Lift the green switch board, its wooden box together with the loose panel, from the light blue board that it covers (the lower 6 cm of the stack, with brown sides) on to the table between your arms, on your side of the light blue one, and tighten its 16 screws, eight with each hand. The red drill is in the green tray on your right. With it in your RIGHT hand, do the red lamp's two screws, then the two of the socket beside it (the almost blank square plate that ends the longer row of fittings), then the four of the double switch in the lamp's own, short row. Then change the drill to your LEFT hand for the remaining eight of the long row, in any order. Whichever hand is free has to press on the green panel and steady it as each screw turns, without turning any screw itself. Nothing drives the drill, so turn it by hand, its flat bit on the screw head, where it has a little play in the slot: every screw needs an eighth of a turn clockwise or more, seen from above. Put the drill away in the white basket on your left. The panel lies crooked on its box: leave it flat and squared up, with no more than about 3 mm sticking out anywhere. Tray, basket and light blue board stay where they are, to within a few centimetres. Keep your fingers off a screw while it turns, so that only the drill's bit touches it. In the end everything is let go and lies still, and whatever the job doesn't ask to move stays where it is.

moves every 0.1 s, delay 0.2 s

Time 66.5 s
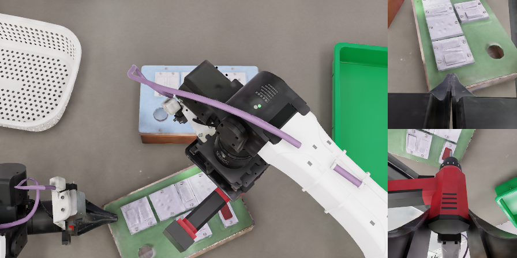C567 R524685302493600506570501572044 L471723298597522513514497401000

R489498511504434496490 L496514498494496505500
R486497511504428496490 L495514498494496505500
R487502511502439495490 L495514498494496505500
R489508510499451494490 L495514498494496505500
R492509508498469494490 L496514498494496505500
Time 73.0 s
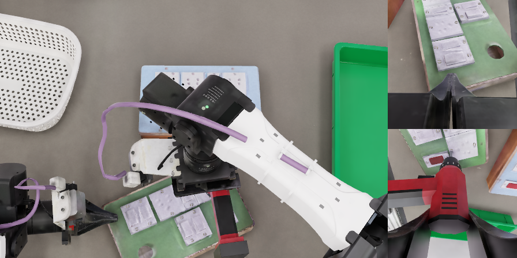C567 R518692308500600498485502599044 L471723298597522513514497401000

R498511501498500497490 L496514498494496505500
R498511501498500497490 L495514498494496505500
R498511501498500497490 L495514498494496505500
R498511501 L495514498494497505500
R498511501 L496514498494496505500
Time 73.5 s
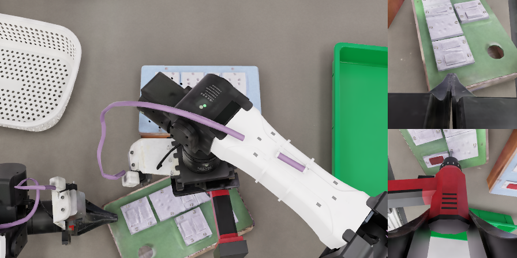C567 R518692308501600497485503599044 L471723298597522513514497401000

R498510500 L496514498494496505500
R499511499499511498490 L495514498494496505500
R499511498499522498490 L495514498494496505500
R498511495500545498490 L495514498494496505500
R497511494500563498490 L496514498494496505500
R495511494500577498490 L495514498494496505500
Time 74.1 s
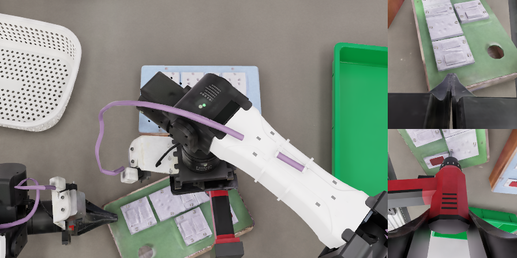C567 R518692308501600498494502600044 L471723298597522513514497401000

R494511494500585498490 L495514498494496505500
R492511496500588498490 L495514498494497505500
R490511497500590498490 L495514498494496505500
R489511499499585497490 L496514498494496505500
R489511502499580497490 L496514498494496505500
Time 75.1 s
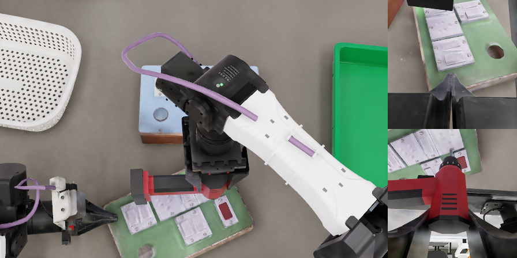C567 R515692305500600499600500504044 L471723298597522513514497401000

R500471506510498509490 L496514498494496505500
R493480520510490508490 L496514498494496505500
R487487532510484508490 L495514498494496505500
R485495534509485507490 L495514498494496505500
R485506530506487504490 L495514498494496505500
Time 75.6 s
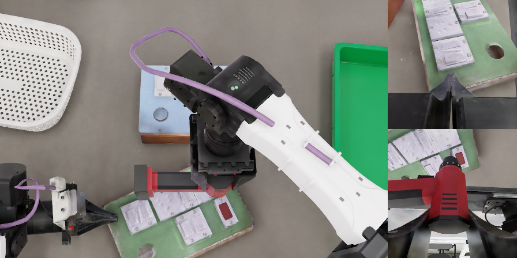C567 R516687305497600502600503505044 L471723298597522513514497401000

R489508520504492503490 L495514498494496505500
R488502516504494504490 L496514498494496505500
R490494513506497506490 L496514498494496505500
R490490512507498507490 L495514498494496505500
R492490510506499506490 L495514498494496505500
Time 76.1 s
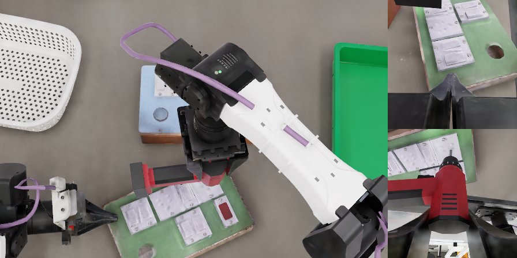C567 R514692311499600500599501517044 L471723298597522513514497401000

R492490510506500506490 L495514498494496505500
R492490510506500506490 L496514498494496505500
R492490510506500506490 L495514498494496505500
R492491509506500506490 L495514498494496505500
R493493508505500505490 L495514498494497505500
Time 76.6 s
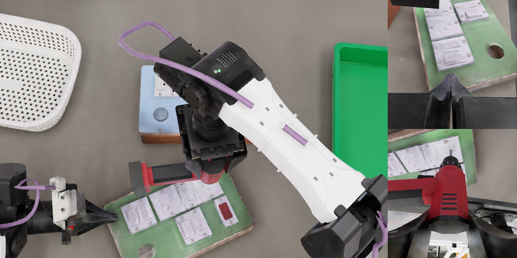C567 R514692311498600501598502518044 L471723298597522513514497401000

R494495507504500505490 L496514498494496505500
R494495506504500505490 L496514498494496505500
R494495506504500504490 L495514498494496505500
R495495504503500504490 L495514498494496505500
R497495502502500503490 L495514498494496505500
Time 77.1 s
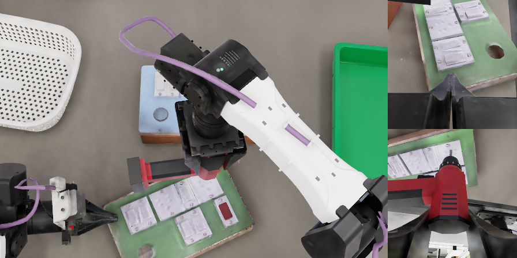C567 R513691313496600504598503518044 L471723298597522513514497401000

R498495500 L495514498494496505500
R500495499 L496514498494496505500
R501496499 L495514498494496505500
R501496498 L495514498494496505500
R501497499 L495514498494496505500
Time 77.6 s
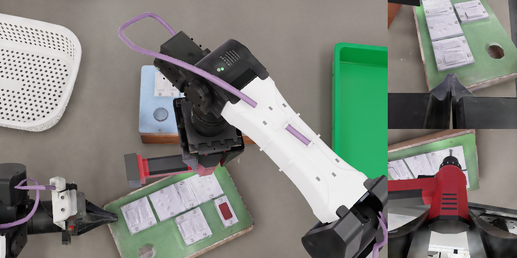C567 R512691314494600506598505518044 L471723298597522513514497401000

L496514498494496505500
L496514498494496505500
R500503499 L495514498494496505500
R500502499 L495514498494496505500
R500502499 L495514498494496505500
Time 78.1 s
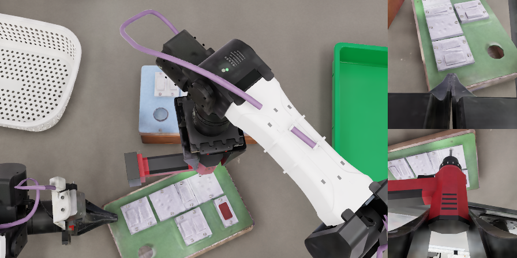C567 R512689314493600507598506518044 L471723298597522513514497401000

R500503499 L495514498494496505500
R500502499 L495514498494496505500
R500502499 L495514498494496505500
R500502499 L496514498494496505500
R500502500 L496514498494496505500
R500502500 L495514498494496505500
R500502500 L495514498494496505500
R500502500 L495514498494496505500
R500503499 L495514498494496505500
R499503498 L496514498494496505500
R498503498 L496514498494496505500
R498503497499499499490 L495514498494496505500
R498503497 L495514498494496505500
R498503497 L495514498494496505500
R498503498 L495514498494496505500
R498503498 L495514498494496505500
R499503498 L496514498494496505500
R499503498 L496514498494496505500
R499503499 L495514498494496505500
R499503499 L495514498494496505500
R499503499 L495514498494496505500
R499503499 L495514498494496505500
R499502499 L495514498494496505500
L495514498494496505500
L495514498494496505500
L495514498494496505500
L495514498494496505500
L496514498494496505500
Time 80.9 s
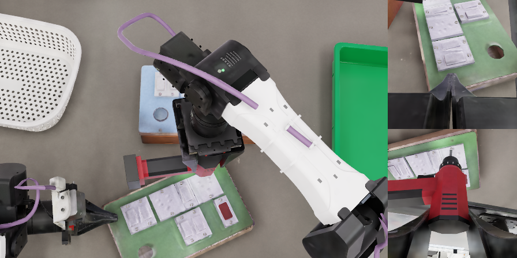C567 R512690313494600505598505519044 L471723298597522513514497401000

R500501501 L496514498494496505500
R499504501500500499490 L495514498494496505500
R499507501499500499490 L495514498494496505500
R499509502 L495514498494496505500
R499511502498500498490 L496514498494496505500
R498512502498500498490 L496514498494496505500
R498513502497500497490 L495514498494496505500
R498513502498500498490 L495514498494496505500
R499511502 L495514498494496505500
R499511502 L495514498494496505500
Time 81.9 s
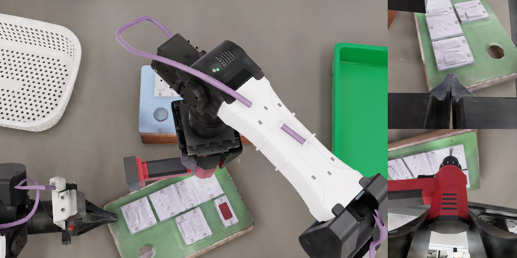C567 R511692313496600504598504519044 L471723298597522513514497401000

R499511502 L496514498494496505500
R499511502 L496514498494496505500
R499511502 L495514498494496505500
R499511502 L495514498494496505500
R499511502 L495514498494496505500
R499511501 L496514498494496505500
R497511502498509498490 L495514498494496505500
R496510502497519499490 L495514498494496505500
R493510503496538499490 L495514498494497505500
R491510504496555499490 L495514498494496505500
R490510506495567499490 L496514498494496505500
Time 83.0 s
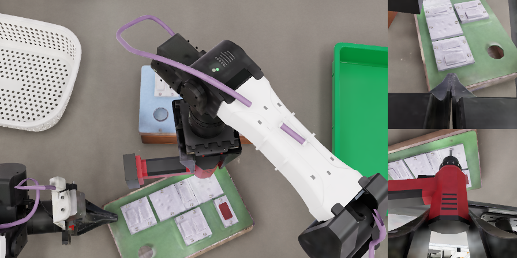C567 R511692313496600504600503508044 L471723298597522513514497401000

R490510508495574499490 L496514498494496505500
R492510511495577499490 L495514498494496505500
R494510513495579499490 L495514498494496505500
R497509514496575498490 L495514498494496505500
R500509514496571497490 L496514498494496505500
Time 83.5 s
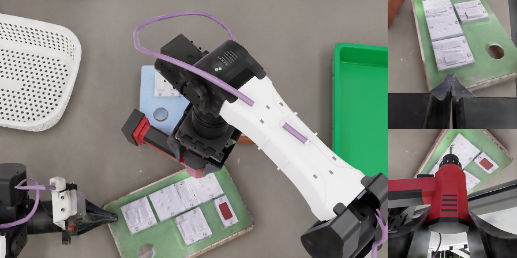C567 R506692314497600502582504443044 L471723298597522513514497401000

R505495510499552500490 L496514498494496505500
R511480504503534502490 L495514498494496505500
R515472499505519503490 L495514498494496505500
R516463496508511505490 L495514498494496505500
R516464495507507504490 L495514498494496505500
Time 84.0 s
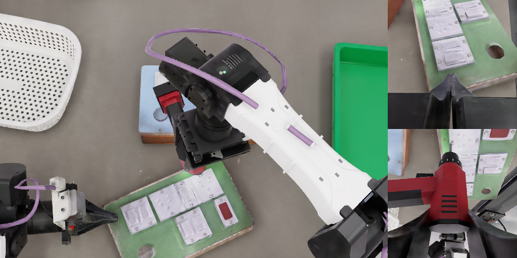C567 R504693317496600501533502406044 L471723298597522513514497401000

R516465495507505504490 L495514498494496505500
R513468498507504503490 L495514498494496505500
R511474499506503502490 L496514498494496505500
R511476500506503502490 L496514498494496505500
R510476500506502502490 L495514498494496505500
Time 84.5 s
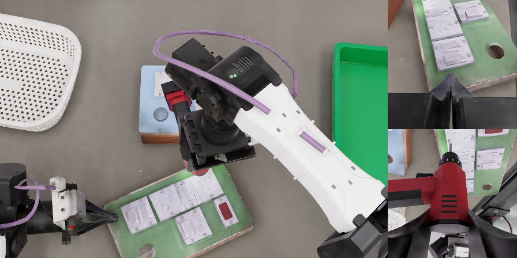C567 R505689316495600502527503404044 L471723298597522513514497401000

R509477501506502502490 L495514498494496505500
R508480502506502502490 L495514498494496505500
R506486504505501501490 L496514498494496505500
R502494505503501501490 L496514498494496505500
R499500505 L495514498494496505500
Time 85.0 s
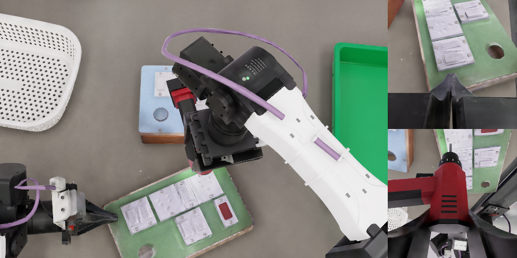C567 R507684315493600505526507404044 L471723298597522513514497401000

R498503503 L495514498494496505500
R497503502 L495514497494496505500
R497503502 L495514498494496505500
R497503502 L496514498494496505500
R497503502 L496514498494496505500
R497503502 L495514498494496505500
R497503502 L495514498494496505500
R497503501 L495514498494496505500
R498503501 L496514498494497505500
R498503500 L496514498494496505500
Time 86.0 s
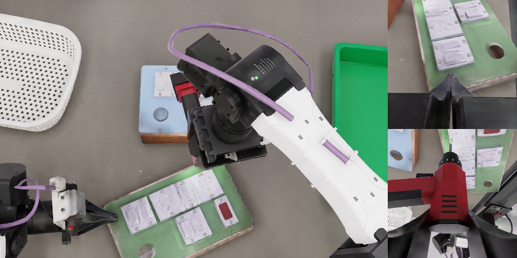C567 R508683316493599508525509404044 L471723298597522513514497401000

R499503500 L495514498494496505500
R499503500 L495514498494496505500
R499503500 L495514498494496505500
R499503500 L496514498494496505500
L496514498494496505500
L495514498494496505500
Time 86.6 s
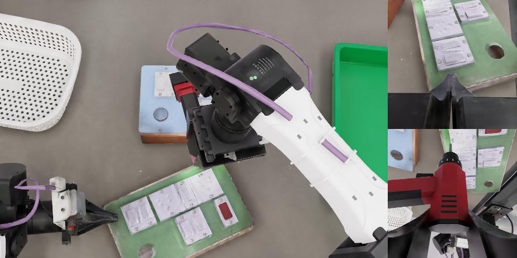C567 R508683316493599508525509404044 L471723298597522513514497401000

L495514498494496505500
L495514498494496505500
R499500494501492499490 L496514498494497505500
R498500490501485499490 L495514498494496505500
R497501478502466497490 L496514498494496505500
R497502468503450496490 L495514498494496505500
R497503459504435495490 L495514498494496505500
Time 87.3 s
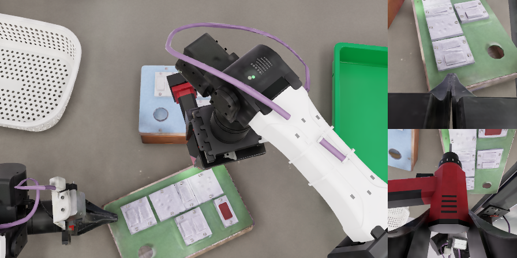C567 R508684315493599508533510406044 L471723298597522513514497401000

R500504454505426494490 L495514498494497505500
R507504455505422494490 L496514498494496505500
R512501458506420494490 L496514498494496505500
R515498465506422496490 L496514498494496505500
R517495470506424497490 L495514498494496505500
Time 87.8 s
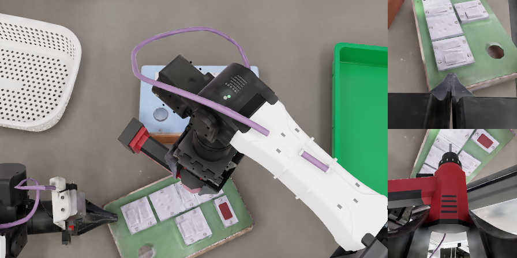C567 R506688301494600504591507459044 L471723298597522513514497401000

R514499479503439497490 L495514498494496505500
R511505486501453496490 L495515497493496505500
R508507492499471496490 L495514498494496505500
R506510494498482495490 L496514498494496505500
R505509495497490495490 L496514498494496505500
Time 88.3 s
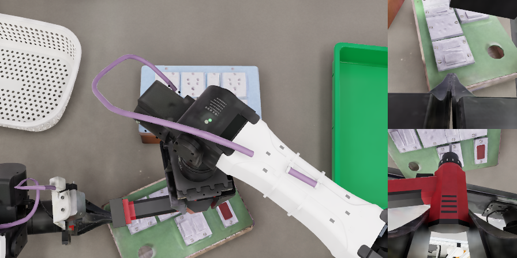C567 R508688295494600504597505523044 L471723298597522513514497401000

R504509494497494495490 L495514498494496505500
R503507493497496496490 L495514498494496505500
R504504492498497497490 L495514498494496505500
R504503492498497498490 L496514498494497505500
R503503492498497498490 L496514498494496505500
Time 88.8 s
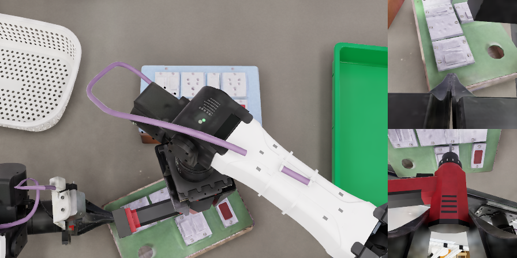C567 R508690296496600503595503532044 L471723298597522513514497401000

R504502492497498498490 L496514498494496505500
R503501494498499498490 L495514498494496505500
R503500495 L495514498494496505500
R503500496 L495514498494496505500
R503499496 L496514498494496505500
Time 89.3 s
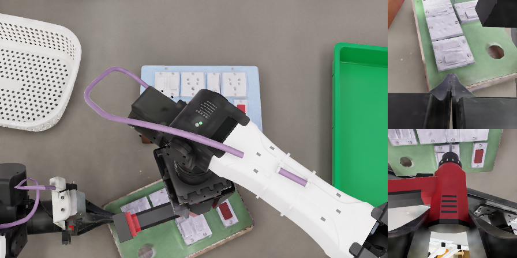C567 R508691295496600502594502534044 L471723298597522513514497401000

R503499497 L496514498494496505500
R502499498 L495514498494496505500
R502499499 L495514498494496505500
L495514498494496505500
L495514498494496505500
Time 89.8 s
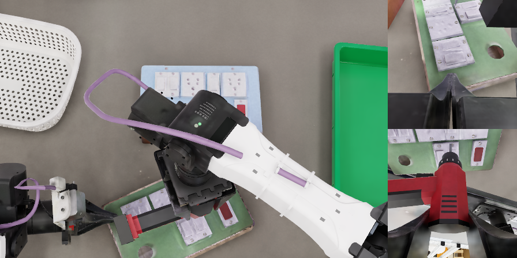C567 R509691294498600502594502535044 L471723298597522513514497401000

L495514498494496505500
L496514498494496505500
L496514498494496505500
R501499499 L495514498494496505500
R501499499 L495514498494496505500
R502498498 L495514498494496505500
R501498499 L496514498494496505500
R501497499 L496514498494497505500
R501497499 L495514498494496505500
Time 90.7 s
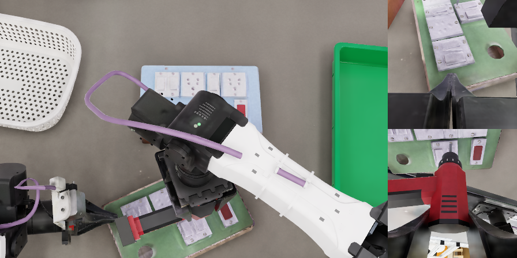C567 R509692294499600501594501535044 L471723298597522513514497401000

R500496499 L495514498494496505500
R500496500 L496514498494496505500
R500495500 L496514498494496505500
R500495500 L495514498494496505500
R499496500 L495514498494496505500
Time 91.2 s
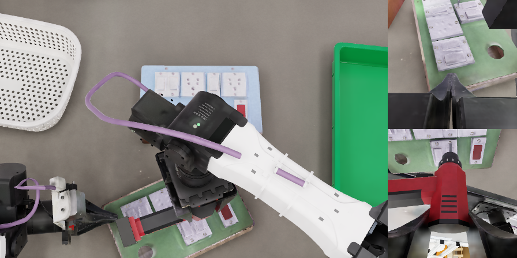C567 R509692293499600500594501535044 L471723298597522513514497401000

L495514498494496505500
L495514498494496505500
L495514498494496505500
L496514498494496505500
L496514498494496505500
L496514498494496505500
R499504501499499499490 L495514498494496505500
R498506501 L495514498494496505500
R498509502498499497490 L495515497493496505500
R498512502498499497490 L496514498494497505500
R498514502497499496490 L496514498494496505500
R497517502497499495490 L495514498494496505500
R497519502496499494490 L495514498494496505500
R497521502496499494490 L495514498494496505500
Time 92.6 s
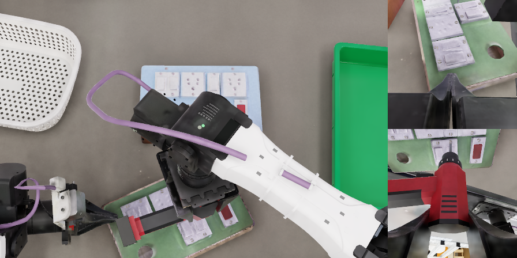C567 R510691293498600501594502534044 L471723298597522513514497401000

R497517502496499495490 L496514498494496505500
R498515502497499496490 L496514498494496505500
R498515502497499496490 L496514498494496505500
R498515502497499496490 L495514498494496505500
R498515502497499496490 L495515497494496505500
R498515502497499496490 L495515497494496505500
R498514501497499496490 L496514498494497505500
R499514501497500496490 L496514498494497505500
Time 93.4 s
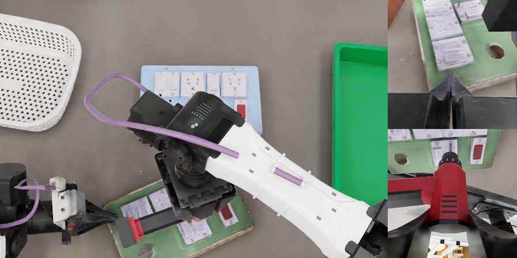C567 R509692293500600500594500534044 L471723298597522513514497401000

R499514501497499496490 L496514498494496505500
R499514501497499496490 L495514498494496505500
R497514501498509496490 L495514498494496505500
R494514500498518496490 L495514498494497505500
R490514501498537496490 L496514498494496505500
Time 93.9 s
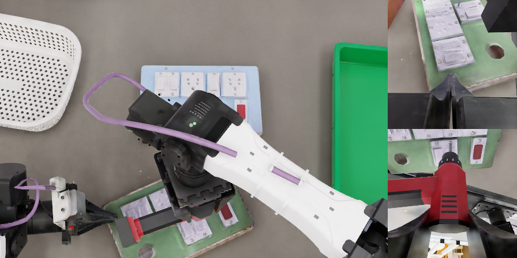C567 R509692293500600499594500534044 L471723298597522513514497401000

R486515501498553496490 L496514498494496505500
R483515504498564496490 L496514498494496505500
R482515507499571496490 L495514498494496505500
R483515510499574496490 L495514497493496505500
R484515513499575496490 L495514497493496505500
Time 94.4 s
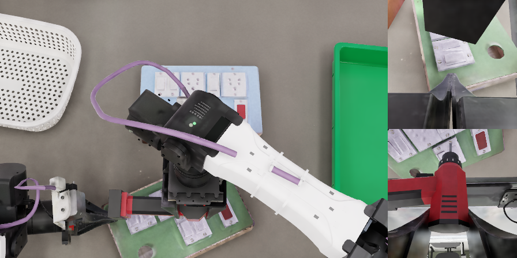C567 R505692293501600500599499489044 L471723298597522513514497401000

R487516515499572496490 L496514498494497505500
R490516516499568496490 L496514498494497505500
R497501511501550501490 L496514498494496505500
R504485506503532505490 L495514498494496505500
R509476501505518507490 L495514498494496505500
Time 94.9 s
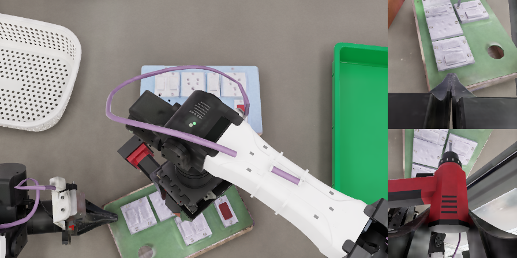C567 R499693296502600499562498422044 L471723298597522513514497401000

R511468499506510509490 L495514498494496505500
R511469497507498508490 L496514498494496505500
R511474495506489507490 L496514498494496505500
R514484488506469503490 L496514498494496505500
R517492482506451501490 L495514498494496505500
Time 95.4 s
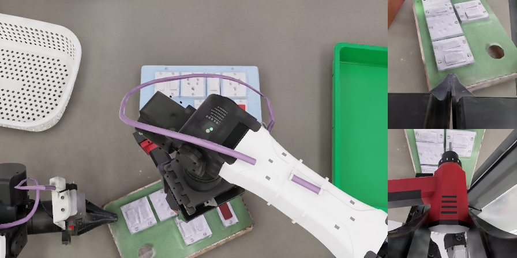C567 R501687296496600502548504412044 L471723298597522513514497401000

R522494479507436499490 L495514497493496505500
R524492479508427500490 L495514497493496505500
R525489481508421502490 L496514498494497505500
R527489484509418502490 L496514498494497505500
R528491490509417502490 L495514498494496505500
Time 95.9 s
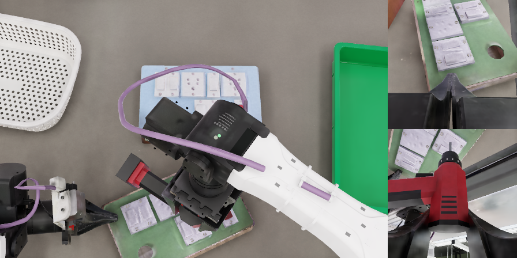C567 R507688288498600501592503460044 L471723298597522513514497401000

R528492495509417502490 L496514498494496505500
R526493501509417502490 L496514498494496505500
R524493505509417502490 L495514498494496505500
R521493509509417502490 L495514498494496505500
R519493511509416502490 L495514497494496505500
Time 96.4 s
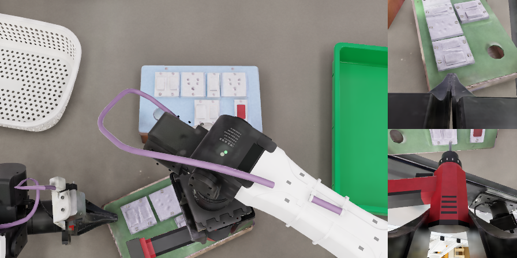C567 R516687284496600501586503551044 L471723298597522513514497401000

R514494513508419501490 L496514498494497505500
R510496514508422500490 L496514498494497505500
R504501514505437499490 L496514498494496505500
R500507513502452497490 L495514498494496505500
R498508511501470497490 L496514498494496505500
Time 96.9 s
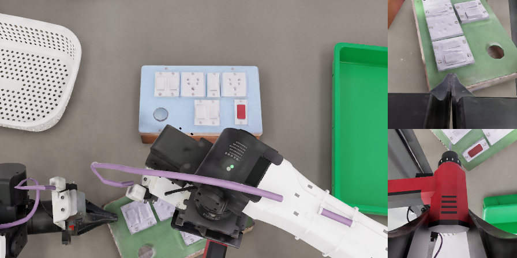C567 R521687287495600501521500598044 L471723298597522513514497401000

R497510508500482497490 L495514498494496505500
R498510506499490497490 L496514498494497505500
R499507504500494498490 L495514498494496505500
R501504502500496498490 L496514498494496505500
R502502501 L496514498494496505500
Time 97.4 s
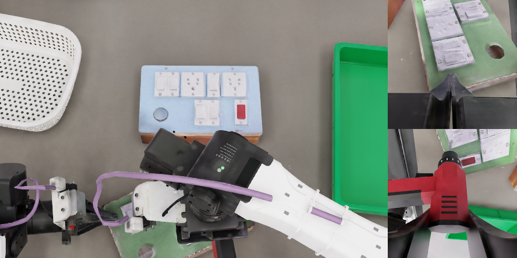C567 R520690290497600500489500599044 L471723298597522513514497401000

R503502501 L496514498494496505500
R503502501 L495514498494496505500
R502502501 L495515497493496505500
R502502500 L495515497493496505500
R502502500 L496514498494497505500
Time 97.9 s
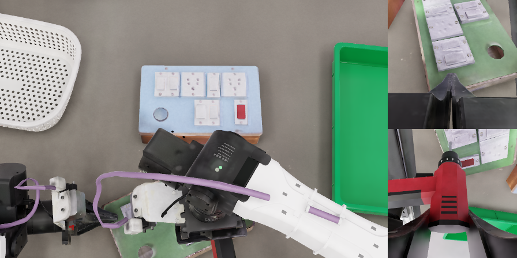C567 R520690290497600500487500599044 L471723298597522513514497401000

R502502500 L496514498494497505500
L496514498494496505500
L496514498494496505500
L495514498494496505500
L495514498494496505500
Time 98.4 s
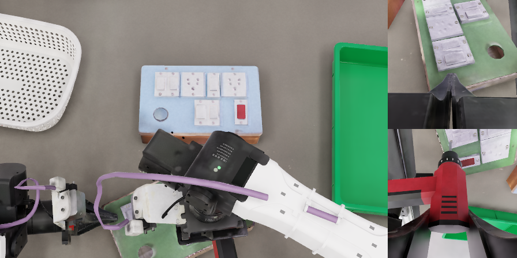C567 R520691290498600500486500599044 L471723298597522513514497401000

R503496501501501502490 L495514497494496505500
R506492501501501503490 L496514497494497505500
R517485507504500505490 L496514498494497505500
R527478513506500508490 L496514498494496505500
R532470529515499513490 L496514498494496505500
R532465542524498518490 L496514498494496505500
R518460559537496521490 L495514498494496505500
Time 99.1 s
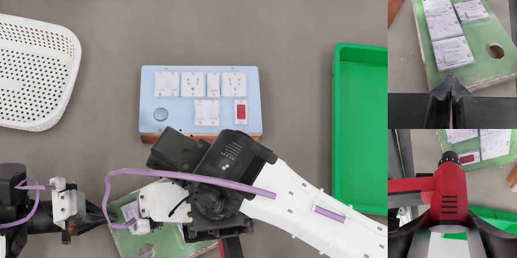C567 R525689293496600502486498599044 L471723298597522513514497401000

R502458573548496523490 L495515497493496505500
R491454586555498522490 L495514497493496505500
R486449595560501521490 L496514498494497505500
R491444597562507517490 L496514498494497505500
R497437596563511515490 L495514498494496505500
